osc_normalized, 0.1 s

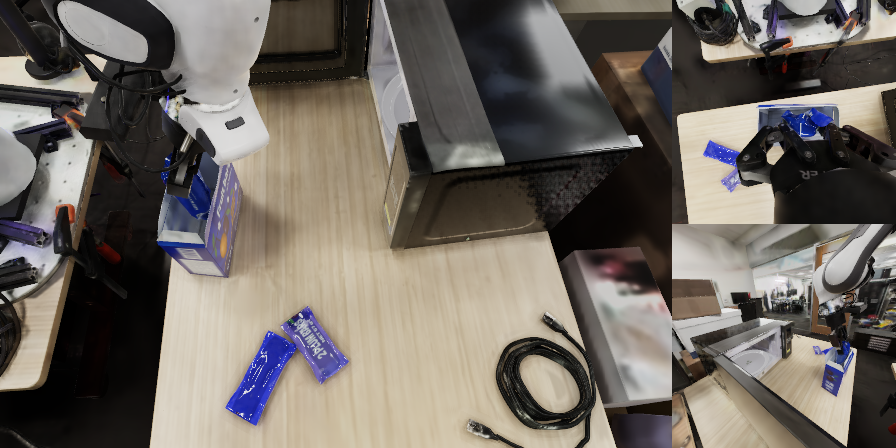R 358 -89 187, -39 5 -92, 14 99 0, 53. Camera 555 -446 705, 3 45 -89, 100 -6 0

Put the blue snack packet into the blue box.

[-0.008, 0.003, -0.087, 0.000, 0.000, 0.000, -0.21]
